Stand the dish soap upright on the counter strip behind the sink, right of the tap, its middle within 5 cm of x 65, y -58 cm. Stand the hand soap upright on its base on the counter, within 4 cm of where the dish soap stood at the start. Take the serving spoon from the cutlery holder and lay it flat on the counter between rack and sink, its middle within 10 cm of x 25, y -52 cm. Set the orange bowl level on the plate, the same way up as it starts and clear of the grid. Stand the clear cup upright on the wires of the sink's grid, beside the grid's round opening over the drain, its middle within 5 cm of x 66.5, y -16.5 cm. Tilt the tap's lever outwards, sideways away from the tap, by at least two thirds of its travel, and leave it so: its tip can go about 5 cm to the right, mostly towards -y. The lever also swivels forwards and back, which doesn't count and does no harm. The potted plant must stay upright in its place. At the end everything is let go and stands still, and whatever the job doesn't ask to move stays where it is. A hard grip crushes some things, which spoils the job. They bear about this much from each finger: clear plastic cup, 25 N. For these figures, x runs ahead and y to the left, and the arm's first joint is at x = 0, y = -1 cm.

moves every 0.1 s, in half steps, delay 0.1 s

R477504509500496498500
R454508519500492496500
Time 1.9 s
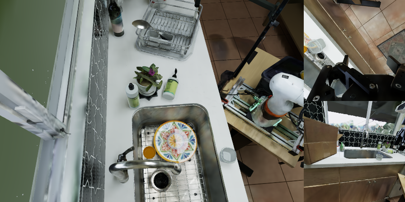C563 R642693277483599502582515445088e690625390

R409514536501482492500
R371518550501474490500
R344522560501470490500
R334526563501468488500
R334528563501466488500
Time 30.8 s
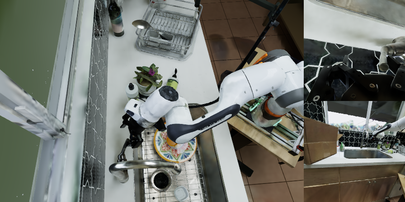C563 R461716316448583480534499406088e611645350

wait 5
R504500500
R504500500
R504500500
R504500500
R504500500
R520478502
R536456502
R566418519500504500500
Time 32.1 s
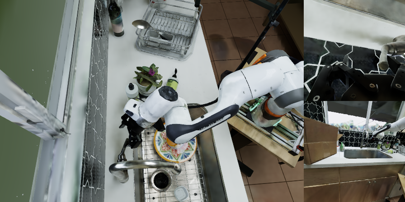C563 R461715316447582480534499406088e611645351

R597390538500506498500
R610392586502516500500
R615406630502524498500
R615430662502530498500
R612446675500534500500
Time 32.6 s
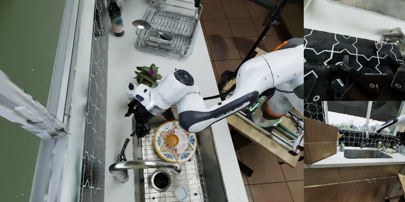C563 R469696326442580482529500404088e623634355

R608452673498534502500
R603454670496534504500
R582472662496532504500
R562492658496528502500
R533518621498520500500
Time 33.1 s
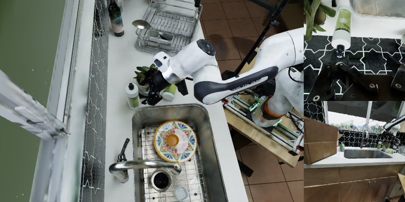C563 R482685358437577494510500401088e639624363

R509536585500512500500
R503532542500506500500
R500524516
R501516508
R503510506
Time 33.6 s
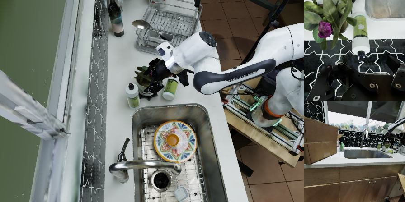C563 R484688371437577498503500400088e641623366

R503508506
R503506506
R503506506
R502504504
R500502502
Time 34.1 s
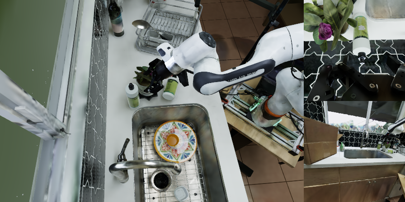C563 R484689371437577498503499400088e641623366

hold
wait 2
R482514502499498494500
R462530502501494488500
R438552505502492484500
R416566505502490480500
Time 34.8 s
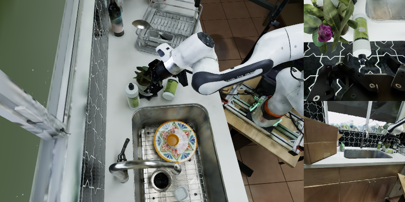C563 R483692372438578497504499400088e638625365

R410572502502492484500
R411574498501494488500
R423566494501496492500
R435556493499498494500
R455532493
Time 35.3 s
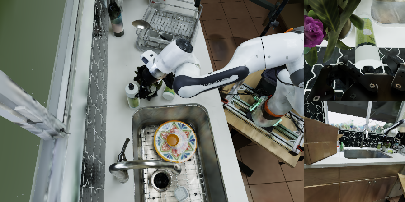C563 R472705373444583496508500400088e624632363

R469510493
R479496494498498498460
R485490496498498498460
R489492495498498496460
R491496495498498496461
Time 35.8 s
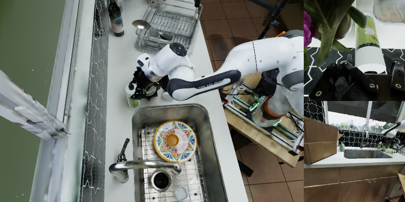C563 R468708372444583496508501400070e619635362

R492498497498498496471
R494502497498500498479
R496502496500500498480
R498504496500500500480
R497474490
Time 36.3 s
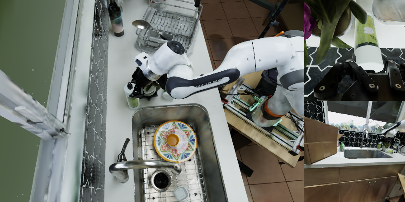C563 R467708372445583495509500400056e618636363

R498446486
R478422446
R458400410
R433414371
R415440346502502504490
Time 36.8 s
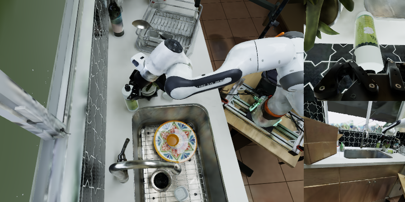C563 R465701364447584492511498401055e617637361

R404468344504504504490
R397484350505504506490
R409502387505506506490
R423512420505506508490
R443520460505506508490
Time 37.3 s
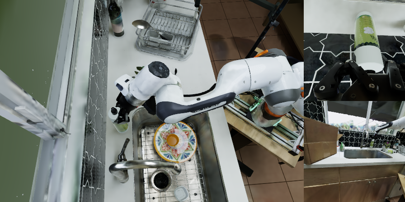C563 R453700334449585490513497401055e606650353

R460520486505508508490
R474500501505508508490
R483480506505506510490
R485466508505506510490
R487468507505506510490
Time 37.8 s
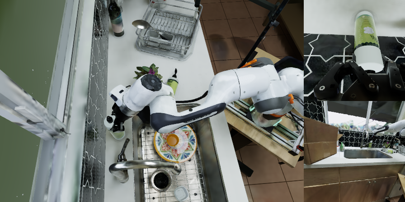C563 R448708330449586491513497401055e601658351

R487466507505506510490
R489466507503506510490
R489470505503506508490
R492478505503504506490
R498488502
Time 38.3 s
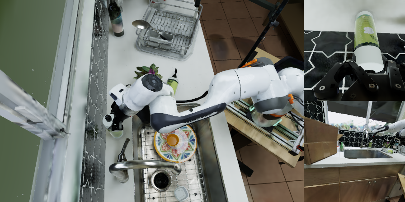C563 R447705331446584493511499401055e600658351

R500496500
hold
R504502498
R504504500
R502504502
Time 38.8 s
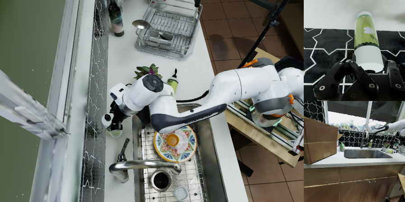C563 R446703331445583494510500401055e601658350

R502504502
R502504502
R502504502
R502502502
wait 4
R502506500
R502514500
R502520500
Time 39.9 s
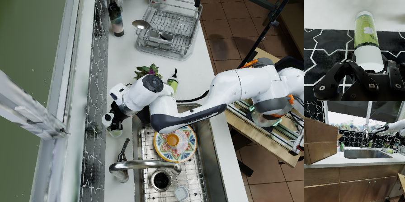C563 R446704331445584494510500400055e601658350

R502522498
R504518496498498500533
R504512496498498500533
R503508494498498500532
R505504493500498498523
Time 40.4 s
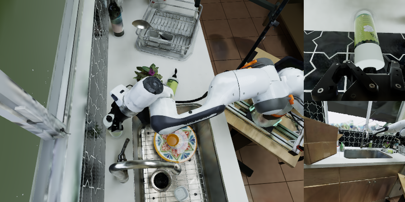C563 R446706332444583495509500400069e601658350

R510512495500498496514
R510514495499498494505
R520500496
R532484498
R555450502
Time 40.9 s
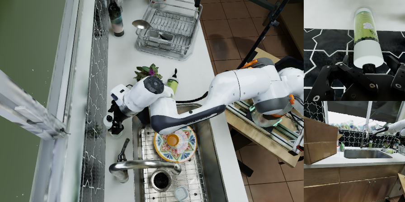C563 R445705331443582495509500400088e602657350

R575420504
R611408522504488496500
R643412541506480495500
R672460567512462497500
R686502584514448500500
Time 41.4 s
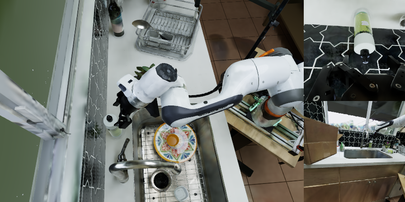C563 R456689334442581493514501401088e612644353

R697542591514438502500
R703564592515432504500
R703566592515430506500
R699558589515430510500
R695548585515430512500
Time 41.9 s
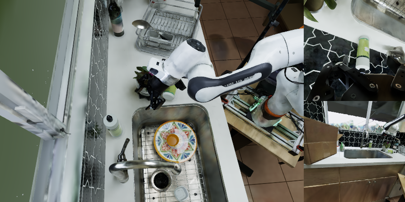C563 R485694352446581480549511414088e637625364

R688542584516430514500
R684540584515430512500
R682538583513430511500
R672536586511430511500
R665536588509430513500
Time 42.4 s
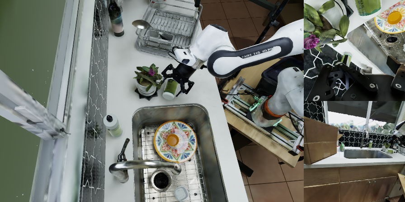C563 R516703371452582468579524443088e659619372

R622548603507438513500
R581558618505446511500
R519564621503464508500
R469568618501476506500
R440558595500486502500
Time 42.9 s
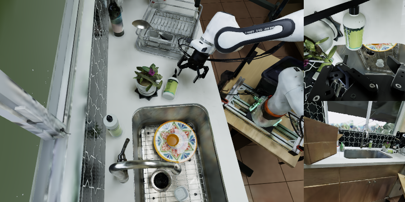C563 R536713393459581458591531471088e666619377

R428548576502490500500
R439530547502492500500
R452514525500494500500
R467502514498494502500
R477492509496496502500
